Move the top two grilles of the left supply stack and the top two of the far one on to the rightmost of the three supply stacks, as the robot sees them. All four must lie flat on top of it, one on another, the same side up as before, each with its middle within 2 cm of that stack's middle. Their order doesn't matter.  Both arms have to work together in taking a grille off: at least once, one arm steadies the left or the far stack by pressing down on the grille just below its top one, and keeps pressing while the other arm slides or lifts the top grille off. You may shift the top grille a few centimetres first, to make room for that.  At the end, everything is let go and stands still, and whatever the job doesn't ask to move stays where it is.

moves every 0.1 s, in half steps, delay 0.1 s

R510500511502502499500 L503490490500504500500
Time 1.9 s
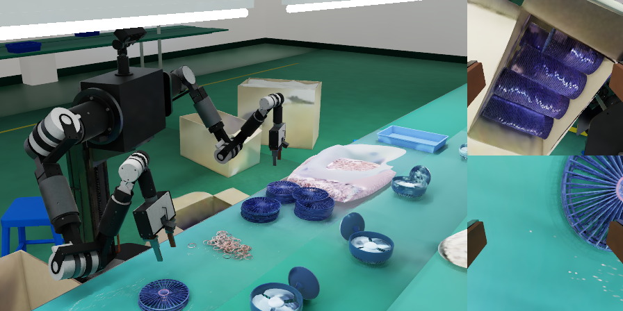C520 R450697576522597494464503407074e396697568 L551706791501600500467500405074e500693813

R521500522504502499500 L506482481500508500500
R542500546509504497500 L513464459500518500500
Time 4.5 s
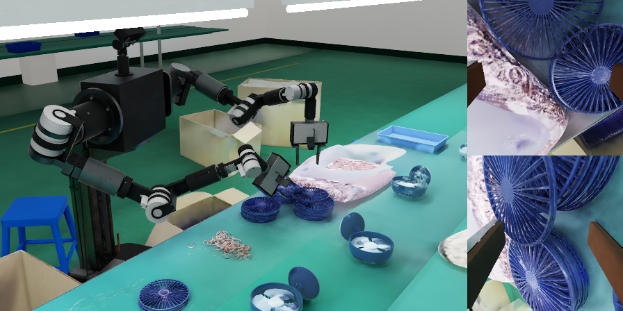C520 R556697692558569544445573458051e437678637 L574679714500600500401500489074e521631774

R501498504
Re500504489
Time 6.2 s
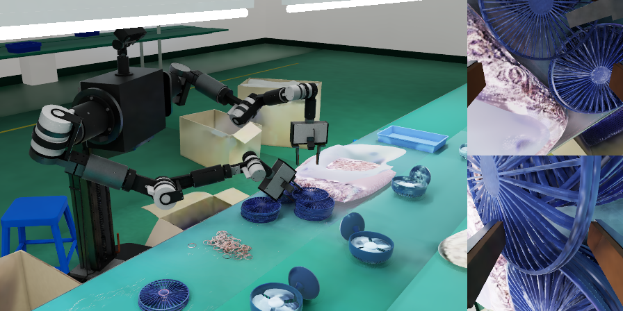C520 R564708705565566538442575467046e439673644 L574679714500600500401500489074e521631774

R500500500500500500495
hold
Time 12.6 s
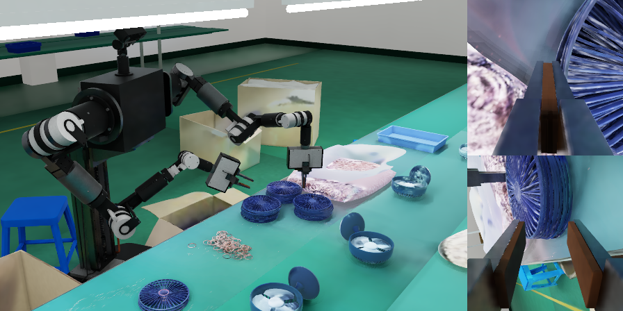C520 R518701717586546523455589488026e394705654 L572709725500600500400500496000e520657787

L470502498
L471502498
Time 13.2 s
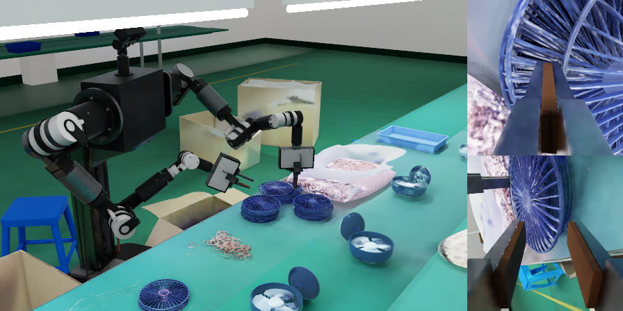C520 R518701717586546523455589488026e394705654 L565709725500600500400500496000e518662789

L509508501
L503514501
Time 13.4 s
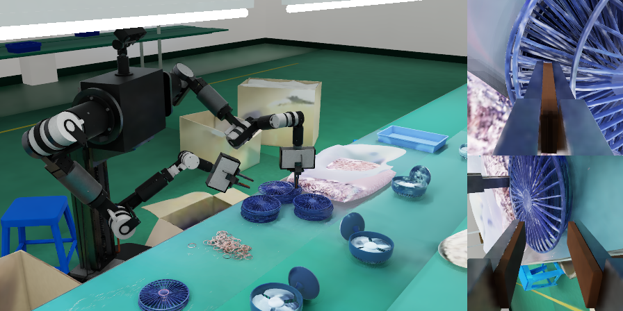C520 R518701717586546523455589488026e394705654 L566710725501600500400501496000e518662789

L501510502
L498504501
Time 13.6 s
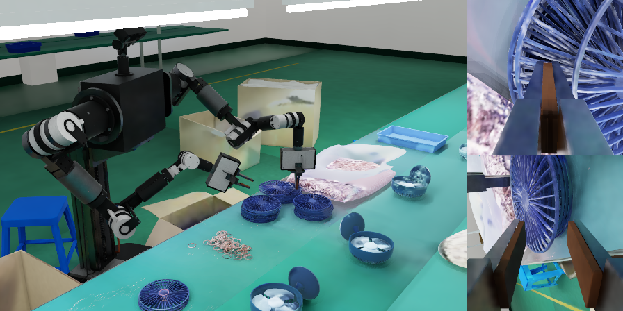C520 R518701717586546523455589488026e394705654 L566710725501600500400501496000e518662789

hold
hold
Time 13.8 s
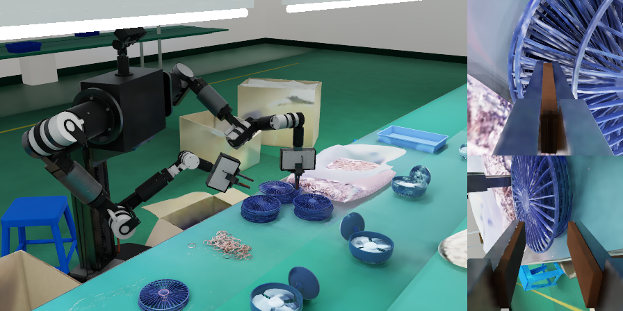C520 R518701717586546523455589488026e394705654 L566711725501600500400501496000e518662789

R514510503
R528520507 L500504500
R543530512e552488473
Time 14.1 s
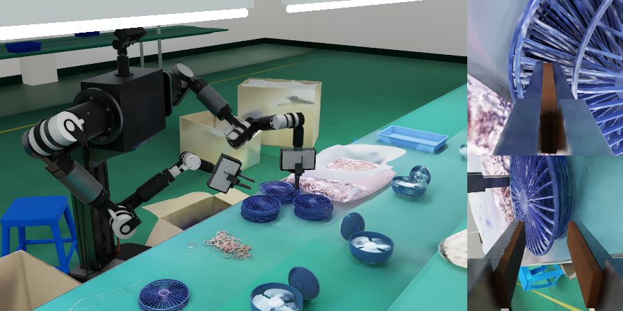C520 R520703718586546523455589488026e396705654 L566711725501600500400501496000e518662789

R555538516e565482468
R548526510
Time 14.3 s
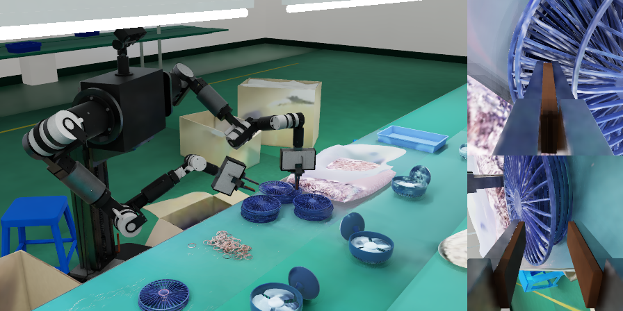C520 R527708720586546523455589488026e402703651 L566711725501600500400501496000e518662789

R532516507
R517508505500500500494e525490487
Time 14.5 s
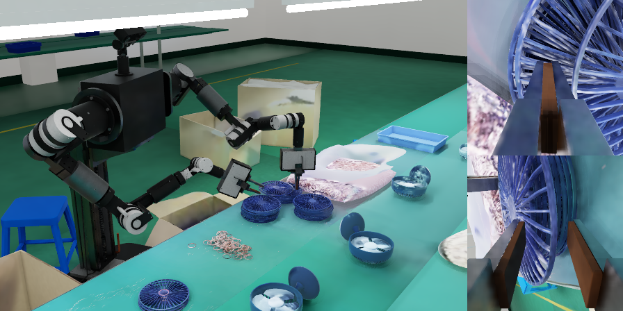C520 R530709720586546523455589488026e405702650 L566711725501600500400501496000e518662789

R504502501500500500494e516496486
hold
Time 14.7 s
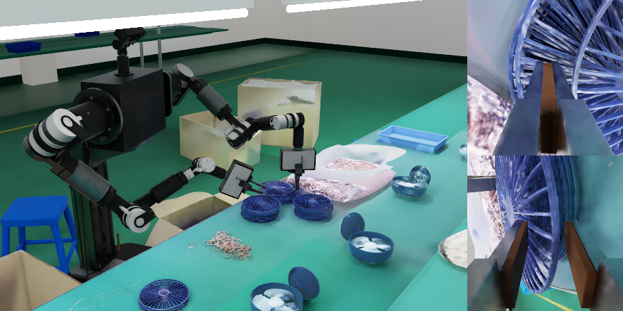C520 R531710721586546523455589488021e408701649 L566711725501600500400501496000e518662789

hold
hold
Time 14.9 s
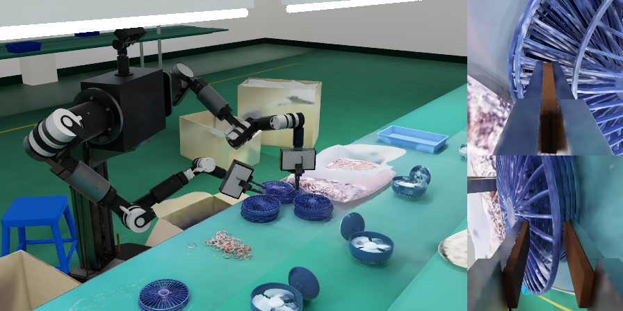C520 R531710721586546523455589488021e408701649 L566711725501600500400501496000e518662789

hold
R500486500500500500492
R503474501500500500492
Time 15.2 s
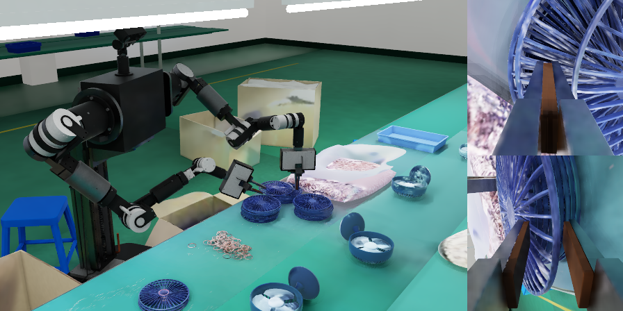C520 R531709721586547523455589488016e408701649 L566711725501600500400501496000e518662789

R508448504500500500484e538480488
R510428503500500500486e554470485
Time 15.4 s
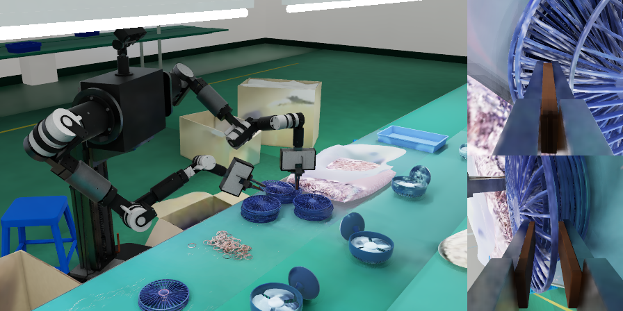C520 R532704721585547523454588488009e412699648 L566711725501600500400501496000e518662789

R516424503499500498491
R519426506499500498494
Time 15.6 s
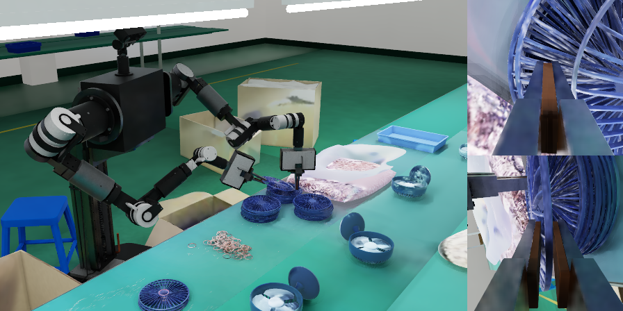C520 R533696721585547523455588488005e417695648 L566711725501600500400501496000e518662789

R508446499e542474481 Le506494506
R497466491e534486464 Le506492506
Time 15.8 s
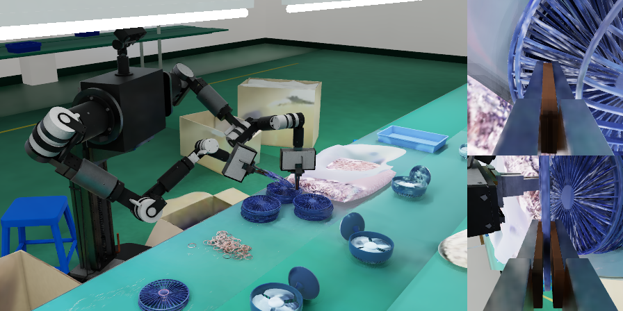C520 R534690721585547523455588488004e421693647 L566711725501600500400501496000e519662790

R484484463502500493500
R473498442503500490497
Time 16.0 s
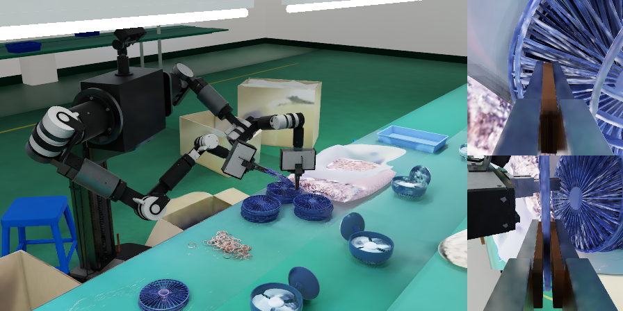C520 R533688719586545523456589488004e422693643 L566711725501600500400501496000e519661790

R463512420503500490497e470546411
R456514408504500488497e457550394
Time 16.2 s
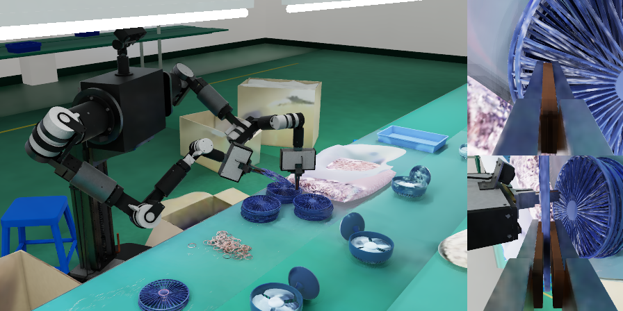C520 R530688712588542524460591489004e419697636 L566711725501600500400501496000e519661790

R454516402502500487497
R453518400502500487497
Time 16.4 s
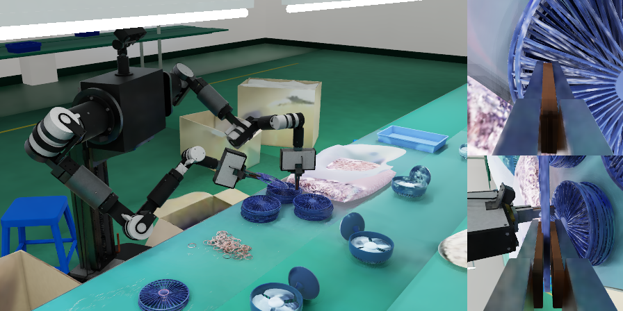C520 R523689699590535525466594491004e412704622 L566711725501600500400501496000e519661790

R458516409502502489497
R463516420503502490497
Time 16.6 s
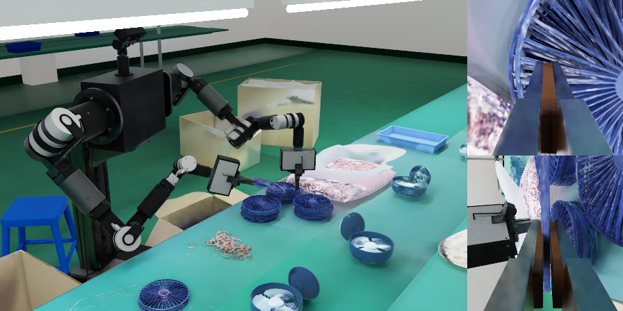C520 R519690689592531525471595492004e405708612 L566711725501600500400501496000e519661790

R474510446502500495497
R486508467501500497497
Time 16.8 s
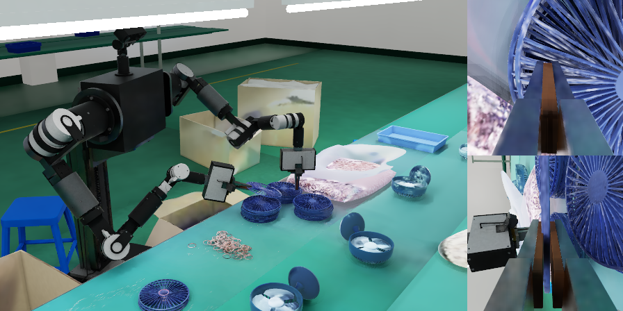C520 R516692683593528525473596493004e400710606 L566711725501600500400501496000e519661790

R495502485e478508493
R499502496e489506506
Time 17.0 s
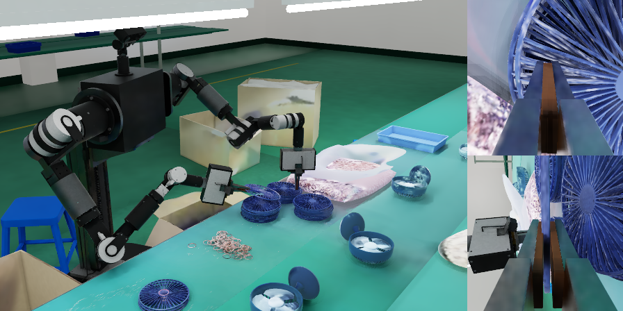C520 R515692681593527525474596493004e398710604 L566711725501600500400501496000e519661790

hold
hold
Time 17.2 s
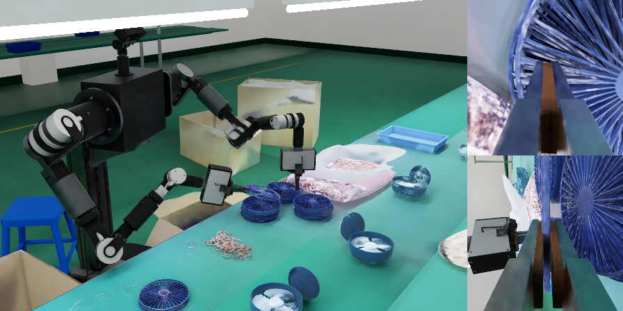C520 R515692681593527525474596493004e397711605 L566711725501600500400501496000e519661790

hold
R499514496 L498490501
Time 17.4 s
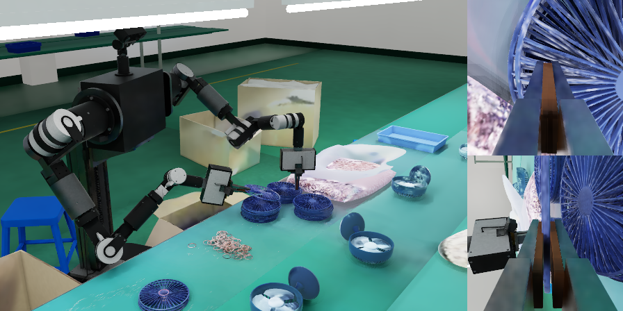C520 R515692681593527525474596493004e397711604 L566711725501600500400501496000e519661790

R500530494 L498478501
R498536494497500510514 L515480501
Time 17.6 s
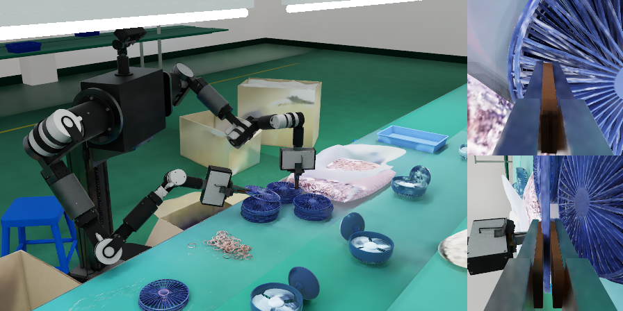C520 R515694680593527525474596493004e396711604 L566710725500600500400500496000e519661790

R494534496495500517506 L531488504
R496522499495500517504 L540496505
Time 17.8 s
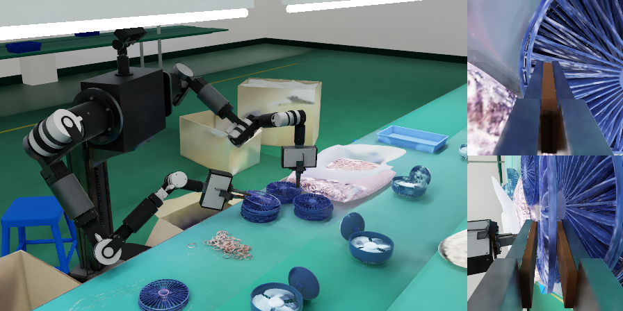C520 R514698680591532525469595492011e396711604 L568708725500600500400500496000e520658790

R497520499495500517500 L544502503
R486508497498500507500 L524510502
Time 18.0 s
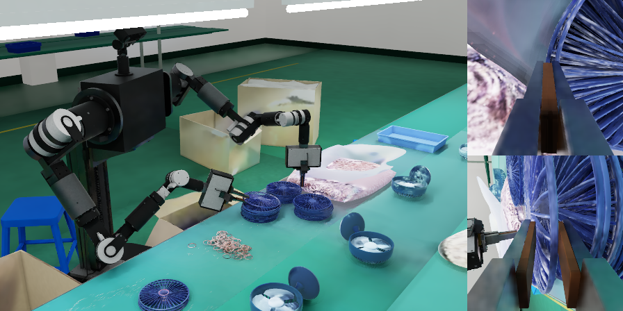C520 R514701680589539524463592490014e398711604 L573708726500600500400500496000e521656789

R472500493e473512501 L504518501
R468500494e467514503 L492512501
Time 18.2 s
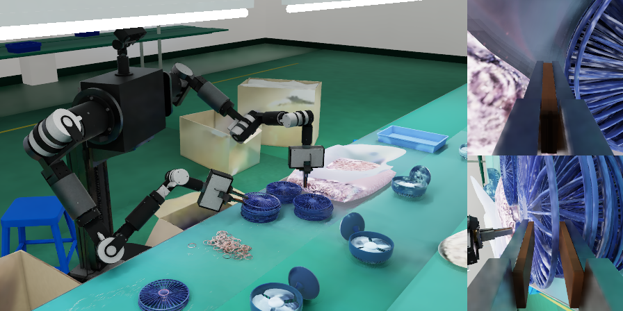C520 R512701679588540524461592489015e397711604 L575709726501600500400501496000e522654789

R467500497 L483502500
R484498521 L477500500
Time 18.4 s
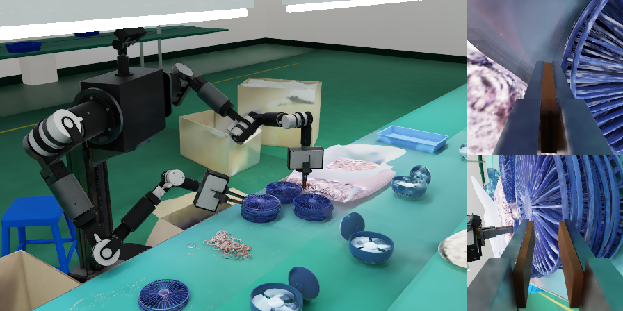C520 R508701679588540524461592490015e394712605 L573710726500600500400500496000e521656789

R501498544499500503500 L472500499
R513498578499500504512 L472502499
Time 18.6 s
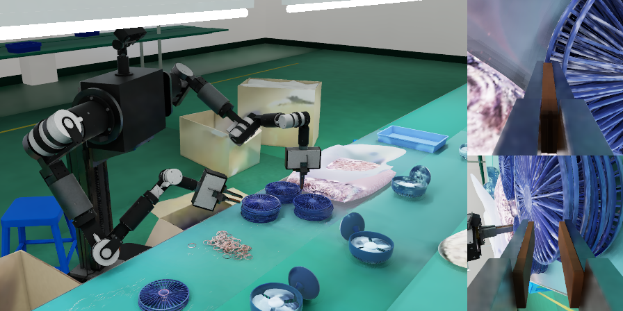C520 R507701682588541523461591489015e394712608 L570710726500600500400500496000e521658790

R524496602499500504512 L474502499
R535504609499498504505 L476500498
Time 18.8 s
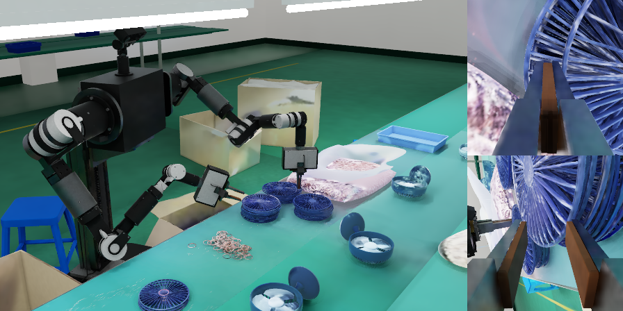C520 R509702691588543523459590489025e398711616 L567710726500600500400500496000e520660790

R544514610499498504500e537474595 L478500499
R544518597e533472586 L489500500
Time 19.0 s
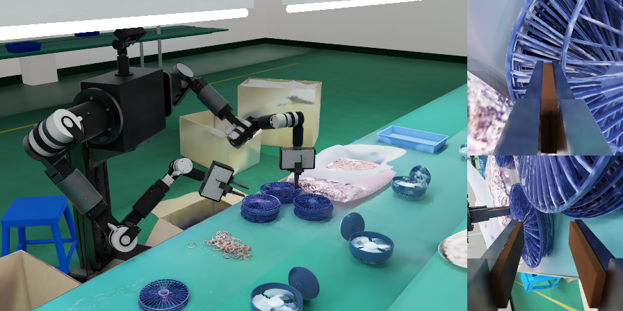C520 R514703703587544523457590488028e402709626 L565710725500600500400500496000e519662791

R541520589499500504500
R529514562
